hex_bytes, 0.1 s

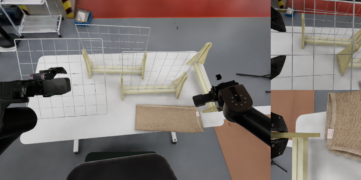R 514 729 280, 43 90 5, -14 1 99, 12. L -271 591 337, 18 78 60, 8 60 -80, 53. Camera 866, 7 89 45, 100 -7 0

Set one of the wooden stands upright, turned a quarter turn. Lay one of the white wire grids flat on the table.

8218B181B800800800FFF7F48318237E380A7F0AFF
